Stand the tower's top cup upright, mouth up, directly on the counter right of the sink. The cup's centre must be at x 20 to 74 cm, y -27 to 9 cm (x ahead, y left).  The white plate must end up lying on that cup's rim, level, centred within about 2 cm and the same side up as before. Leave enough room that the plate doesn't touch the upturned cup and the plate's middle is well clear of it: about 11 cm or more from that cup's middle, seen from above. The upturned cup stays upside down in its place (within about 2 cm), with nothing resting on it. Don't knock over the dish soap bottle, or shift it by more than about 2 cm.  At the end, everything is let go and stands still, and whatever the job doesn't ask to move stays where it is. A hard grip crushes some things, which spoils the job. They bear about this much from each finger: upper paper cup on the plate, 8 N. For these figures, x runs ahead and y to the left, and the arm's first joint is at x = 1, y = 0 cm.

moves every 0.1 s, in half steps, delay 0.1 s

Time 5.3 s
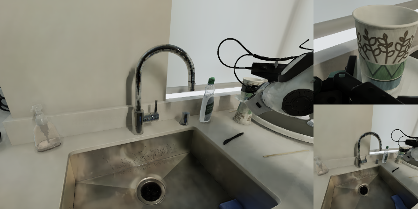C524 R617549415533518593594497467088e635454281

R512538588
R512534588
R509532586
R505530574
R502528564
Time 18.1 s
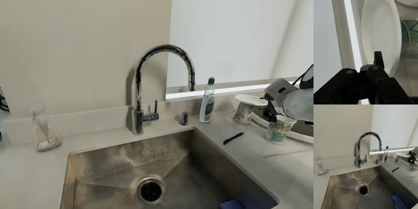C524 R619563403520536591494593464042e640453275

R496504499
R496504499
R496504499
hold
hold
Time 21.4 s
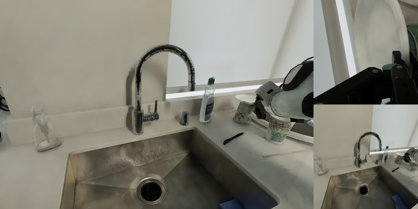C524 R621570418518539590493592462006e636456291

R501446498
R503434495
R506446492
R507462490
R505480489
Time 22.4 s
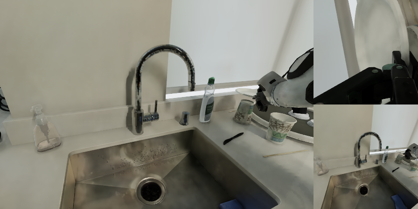C524 R621561419518539591492592462006e638455286

R504496491
R503498492
R501500496
hold
hold
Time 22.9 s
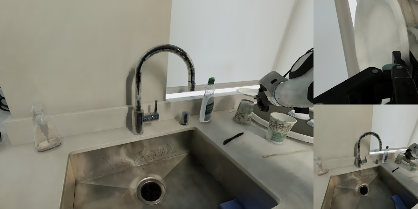C524 R622561418518539590493592462006e638454285

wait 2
R501500484500508500494
R504500466500514500494
R507498437501524498494
R507494415504532498494
R505492428505524496494
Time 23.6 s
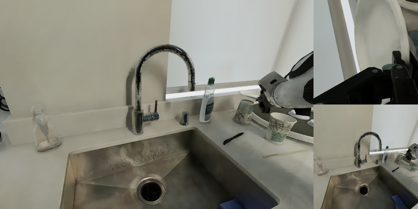C524 R623562413526541588488591461006e638454282

R507488422505526496494
R513488417505530496494
R514488422505530496494
R513486414506532495494
R513486410506534495494
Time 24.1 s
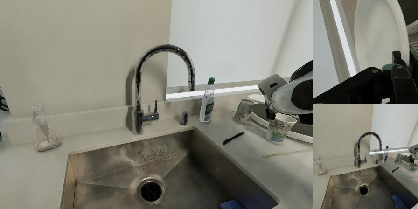C524 R624562398542541581481591464006e638453274

R511486423506528495494
R508488428505526496494
R510488436505524496494
R508488452505520496494
R505498465505514496494
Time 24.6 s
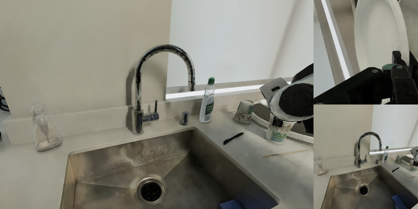C524 R626563384558540571476592469006e639453268

R504508473505510496494
R502508482505508496494
R498514489506506499494
R495516497506504499494
R492520502506504499494
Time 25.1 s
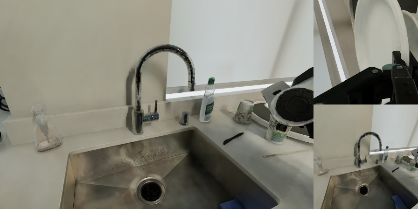C524 R627564379562539568475592470006e638453268

R491520503506502499494
R489520505506502499494
R490520508507502500494
R489518509508500498494
R488512511508500498494
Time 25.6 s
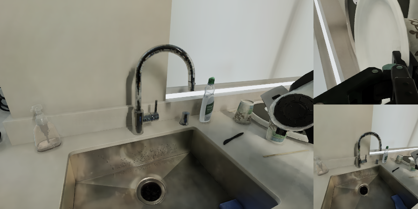C524 R628568378563540567474592469006e637453270

R488506514508498498494
R487500515508498498494
R487498515508498498494
R487496515508498498494
R487496515508498498494
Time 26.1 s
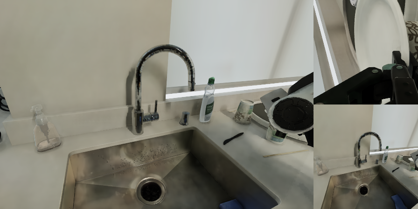C524 R628569377563540567474592470006e636453272

R488498514506498499494
R489500512
R493500510
R497500505
hold
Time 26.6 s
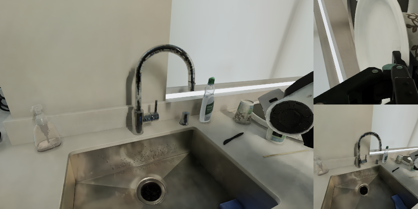C524 R626569379563537569475593472006e635453274

hold
hold
hold
R502498497500500500540
R502498497500500500540
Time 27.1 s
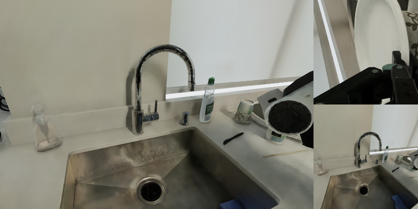C524 R626569379563537568475593472007e635453274

R502498497500500500540
R502498497500500500540
R488490482500500500540
R475482469500500500540
R464466454500502500540
